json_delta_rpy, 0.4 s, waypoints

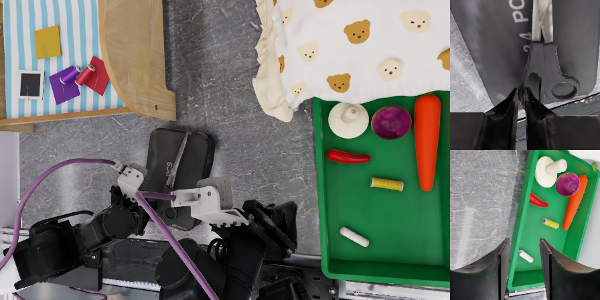R 205 -298 204, 69 -19 -70, 26 -84 49, 37. L 165 14 78, 34 -17 -93, -36 -93 4, 7. Camera 301 -349 675, -1 29 -96, 1 -96 -29

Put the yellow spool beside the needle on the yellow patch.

{"right": {"position": {"x": 10.3, "y": -34.9, "z": -15.0}, "rotation": {"roll": 7.8, "pitch": 1.5, "yaw": -20.9}}, "left": {"position": {"x": 6.0, "y": 4.1, "z": -12.0}, "rotation": {"roll": 2.1, "pitch": -2.5, "yaw": 1.6}, "grip": 0.00}}
